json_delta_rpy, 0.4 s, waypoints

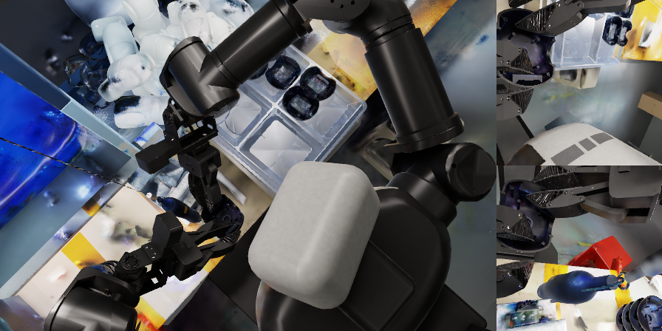R 274 67 248, -51 46 -73, 85 15 -50, 25. L 189 66 280, -30 -75 -59, -93 9 36, 17. Camera 161 48 1112, 12 -13 -98, -74 -68 0

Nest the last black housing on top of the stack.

{"right": {"position": {"x": 20.4, "y": -18.5, "z": 29.3}, "grip": 0.28}, "left": {"position": {"x": 0.3, "y": 0.1, "z": 0.2}, "rotation": {"roll": 0.0, "pitch": 0.0, "yaw": -0.1}, "grip": 0.00}}
